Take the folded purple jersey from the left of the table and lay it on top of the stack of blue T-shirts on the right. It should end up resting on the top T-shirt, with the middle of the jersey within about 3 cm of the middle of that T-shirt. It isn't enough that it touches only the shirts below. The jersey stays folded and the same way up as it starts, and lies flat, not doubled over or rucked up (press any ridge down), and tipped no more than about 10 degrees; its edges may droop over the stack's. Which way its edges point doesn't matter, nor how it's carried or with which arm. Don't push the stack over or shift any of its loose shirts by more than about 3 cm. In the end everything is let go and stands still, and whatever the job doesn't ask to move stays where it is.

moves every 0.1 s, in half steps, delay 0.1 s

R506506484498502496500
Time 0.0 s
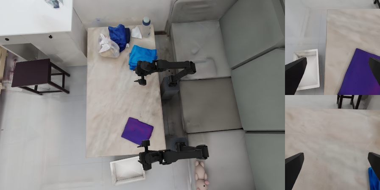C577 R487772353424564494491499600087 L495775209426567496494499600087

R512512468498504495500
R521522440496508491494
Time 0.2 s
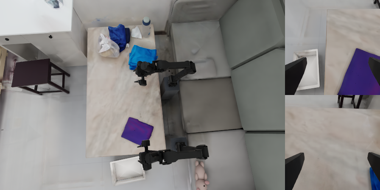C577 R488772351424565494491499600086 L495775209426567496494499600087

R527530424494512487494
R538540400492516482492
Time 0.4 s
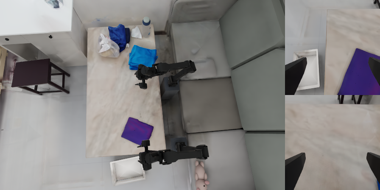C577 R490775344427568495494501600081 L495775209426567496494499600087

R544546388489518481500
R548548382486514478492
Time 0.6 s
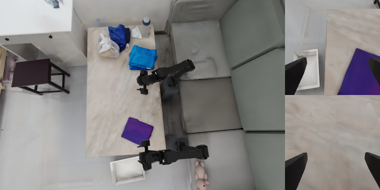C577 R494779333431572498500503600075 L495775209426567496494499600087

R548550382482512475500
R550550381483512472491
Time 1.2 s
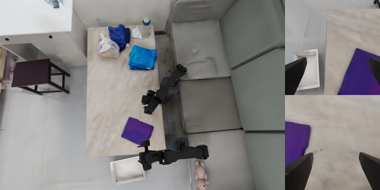C577 R509794298451587497519514597059 L495775209426567496494499600087

R539562386495522485500
R528560402496518486493
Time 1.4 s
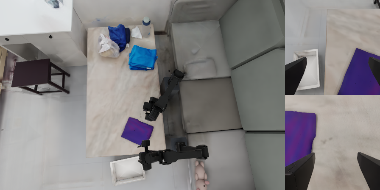C577 R513801286456590500527514595054 L495775209426567496494499600087

R521556414497516488500
R506544440496510491500
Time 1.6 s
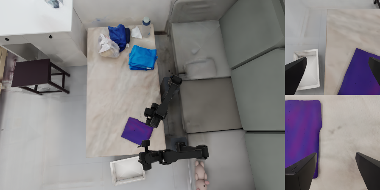C577 R516807277460592502534513593051 L495775209426567496494499600087

R498534457495508494500
R497516479
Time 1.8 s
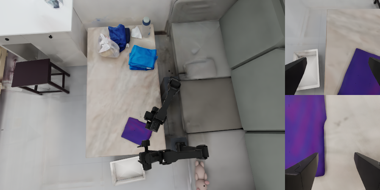C577 R516812271463593502538513592049 L495775209426567496494499600087

R499504492
hold
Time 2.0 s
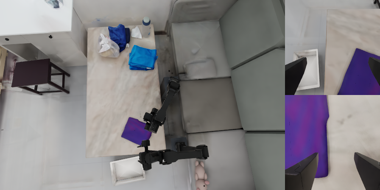C577 R516813270464593502539513591049 L495775209426567496494499600087

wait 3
R484514494502498499496
R468530488
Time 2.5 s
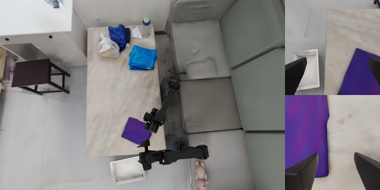C577 R515814269464593502539513591048 L495775209426567496494499600087

R453554484503500497491
R446568483
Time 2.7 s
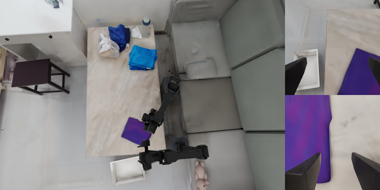C577 R512817268464593502539512591042 L495775209426567496494499600087

R451572485503500497494
R461566487
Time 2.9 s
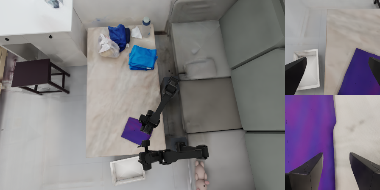C577 R506824267466594503539511591037 L495775209426567496494499600087

R477550488
R485538491
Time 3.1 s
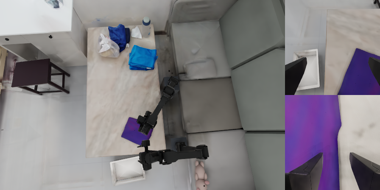C577 R503831266467594504539510591036 L495775209426567496494499600087

R490526498
R494522501
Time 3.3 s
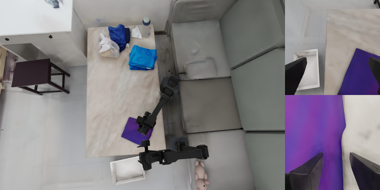C577 R502834265466594503539511591036 L495775209426567496494499600087

R498512501501498497464
R499506498499498498464
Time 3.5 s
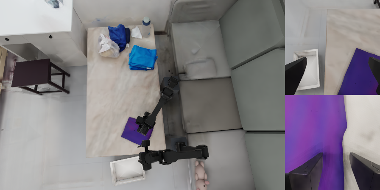C577 R501835265466594503539511592021 L495775209426567496494499600087

R500502500500500500479
R502502499500500500493
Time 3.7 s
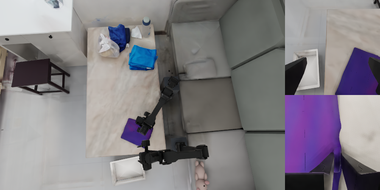C577 R501836265467594503539510592007 L495775209426567496494499600087

R500502500500500500494
R500502500500500500494
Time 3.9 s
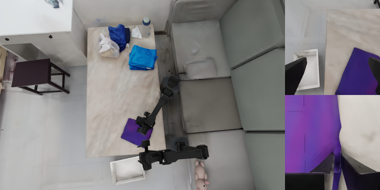C577 R501836265467594503539510592007 L495775209426567496494499600087

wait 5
R503488507
R505478515
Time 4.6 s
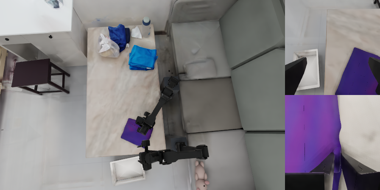C577 R501836265467594503539510592007 L495775209426567496494499600087

R506464528500494500494
R508458538502490499494
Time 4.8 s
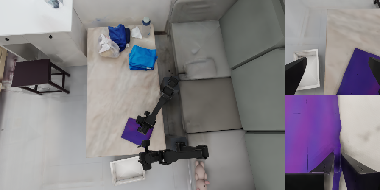C577 R502833267467594503538511592007 L495775209426567496494499600087

R504454557502478499494
R501450570500468500494
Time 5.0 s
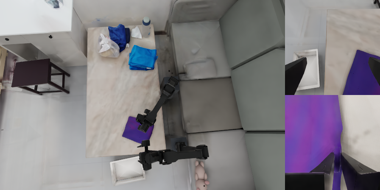C577 R503829271467595501534510594007 L495775209426567496494499600087

R495458581500456500494
R491464583500448500494
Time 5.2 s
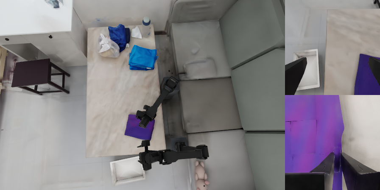C577 R502824278468595497522511597007 L495775209426567496494499600087

R486476590500448500494
R482480591500450500494
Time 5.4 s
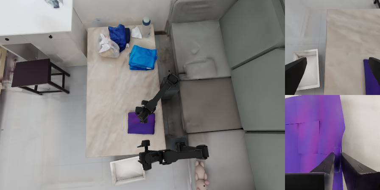C577 R501820287470595490504511599007 L495775209426567496494499600087

R477486605501462502494
R474490617500474500494
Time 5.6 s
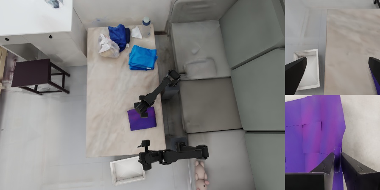C577 R500818297472595485488512599007 L495775209426567496494499600087

R472492627499484503494
R469494630498492505494
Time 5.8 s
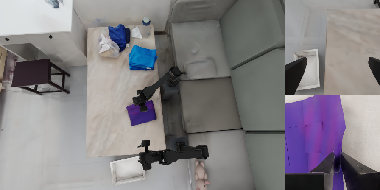C577 R497817309474595482481513597007 L495775209426567496494499600087

R471482629498496505494
R472470627498500505494
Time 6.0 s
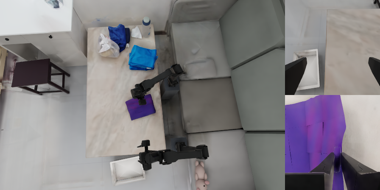C577 R494817322473594480478514597007 L495775209426567496494499600087

R473456626499504507494
R476450623501508506494
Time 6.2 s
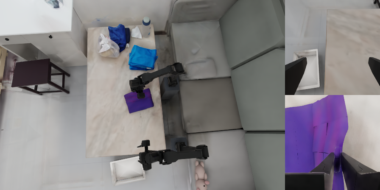C577 R491813335471594479478515597007 L495775209426567496494499600087

R480440621501512506494
R484438621499512507494
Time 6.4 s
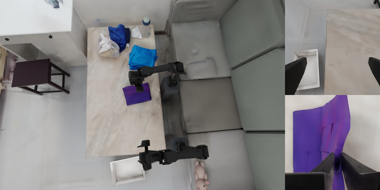C577 R489808347469593480482515597007 L495775209426567496494499600087

R491438620498516505494
R492438620500520504494
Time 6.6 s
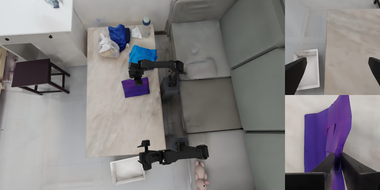C577 R487802359465592481486515598007 L495775209426567496494499600087

R502446617500524504494
R509452617500528504494
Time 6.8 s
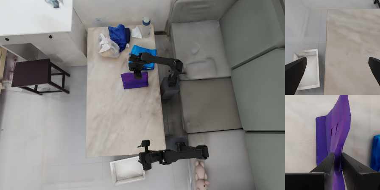C577 R487796371463591483494515599007 L495775209426567496494499600087

R519462616501536502494
R529468612502542499494
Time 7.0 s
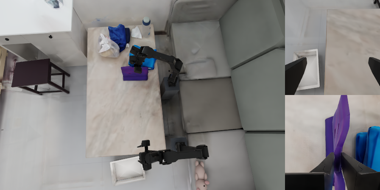C577 R488792383460591487504515599007 L495775209426567496494499600087

R540480605500550500494
R549492599500554500494
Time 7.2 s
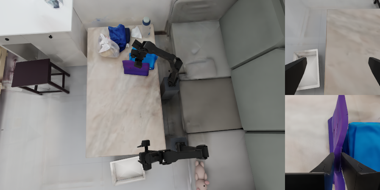C577 R491789394459591494519515597007 L495775209426567496494499600087

R555500594500546500494
R555500594500538500494
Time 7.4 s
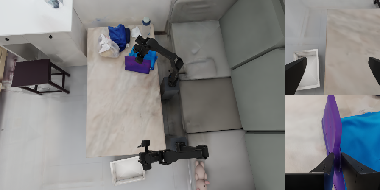C577 R496789403459591501537515592007 L495775209426567496494499600087

R554502590500524500494
R553506588500514500494
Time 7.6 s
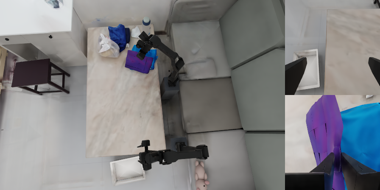C577 R501789412459591506547515587007 L495775209426567496494499600087

R547522580
R544536573
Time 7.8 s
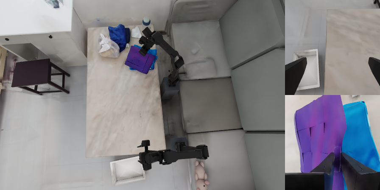C577 R507790421459591507551516585007 L495775209426567496494499600087

R536548561
R531550554
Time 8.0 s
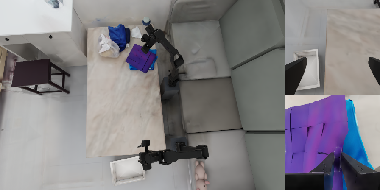C577 R511794428459591507551516584007 L495775209426567496494499600087

R527550545
R524548538
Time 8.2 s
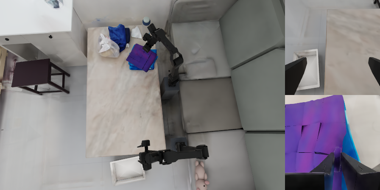C577 R514799433459591507551516584007 L495775209426567496494499600087

R519546533
R518544529
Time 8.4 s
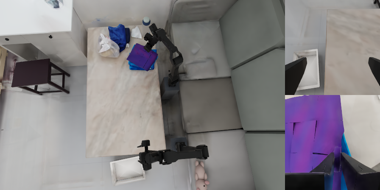C577 R516804436459591507551516584007 L495775209426567496494499600087

R514536522
R510528517
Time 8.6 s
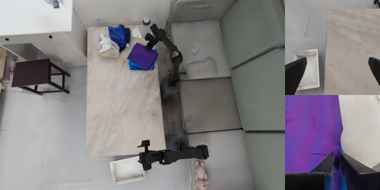C577 R518808439459591507551517584007 L495775209426567496494499600087

R504514509
R502506504
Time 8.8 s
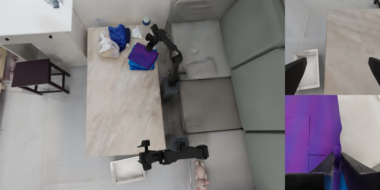C577 R518811440459591507551517584007 L495775209426567496494499600087

hold
hold
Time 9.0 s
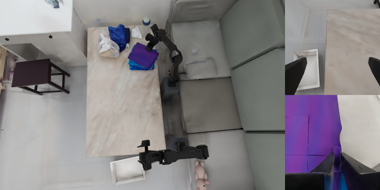C577 R518811440459591507551517585007 L495775209426567496494499600087

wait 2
R502500499500500500514
R500496500500500500514
R502494499502500499525
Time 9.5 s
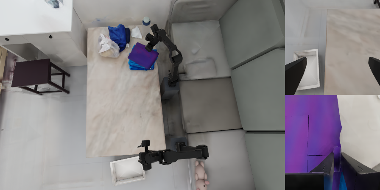C577 R519811441459591507551517584016 L495775209426567496494499600087

R502490499503500501509
R505474498500500500518
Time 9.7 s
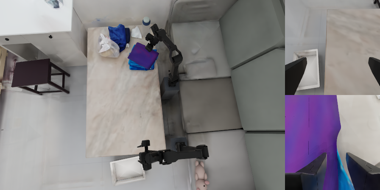C577 R519810441459591508551516585030 L495775209426567496494499600087

R510460498500500500510
R516438497500500500512
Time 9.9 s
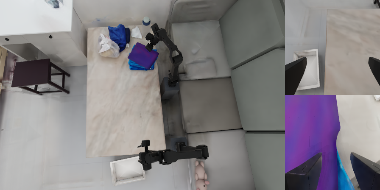C577 R520808440459591508551516584042 L495775209426567496494499600087

R518426496
R515430495502500499506
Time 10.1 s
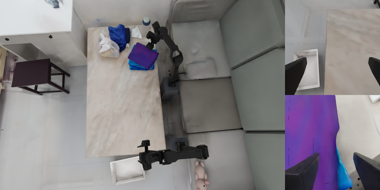C577 R521801440459591507551516584048 L495775209426567496494499600087

R514446496
R505472498
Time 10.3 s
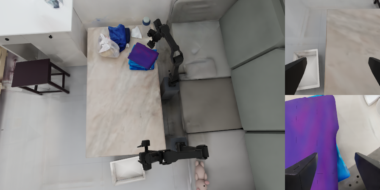C577 R523795440459591508551516584051 L495775209426567496494499600087

R502490499
hold
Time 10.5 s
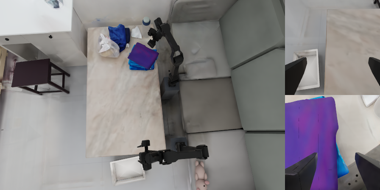C577 R523792440459591508551515585051 L495775209426567496494499600087

hold
hold
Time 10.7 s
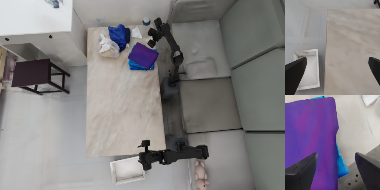C577 R523792440459591508551515585051 L495775209426567496494499600087

hold
hold
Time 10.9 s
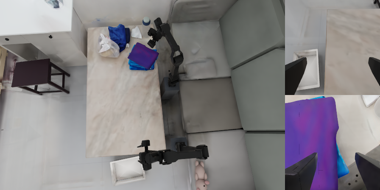C577 R523792440459591508551515585051 L495775209426567496494499600087

hold
hold
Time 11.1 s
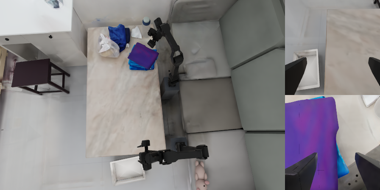C577 R523792440459591508551515585051 L495775209426567496494499600087

hold
hold
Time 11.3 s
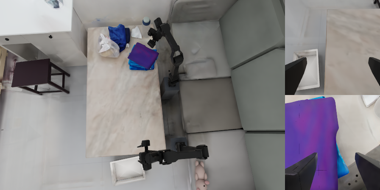C577 R523792440459591508551515585051 L495775209426567496494499600087

hold
hold
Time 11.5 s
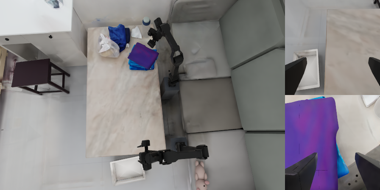C577 R523792440459591508551515585051 L495775209426567496494499600087

hold
hold
